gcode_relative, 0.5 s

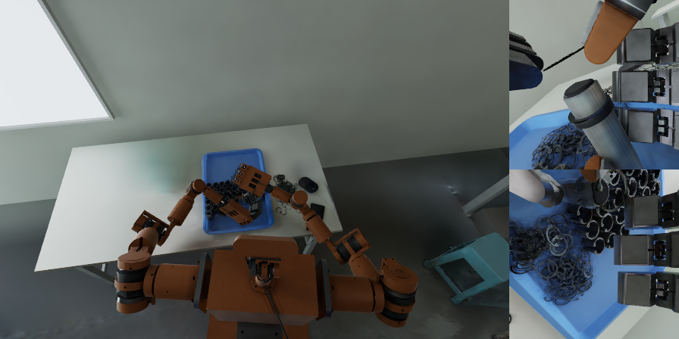R 541 109 153, 17 -4 -99, -96 -24 -15, 33, tips -132 -55 130, -138 -97 125, -108 -120 125, -86 -145 113. L 541 105 66, 98 -17 -10, -15 -97 20, 26, tips -135 63 125, -126 99 122, -98 121 122, -74 144 110. Camera -166 12 1399, 56 4 -83, 6 -100 0

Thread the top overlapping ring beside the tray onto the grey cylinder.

T1 G91 G1 X1.4 Y0.3 Z-5.7 A0.1 B0.0 C-1.7 S31.4
T2 G91 G1 X0.0 Y0.0 Z0.0 A0.0 B0.0 C0.0 S25.4
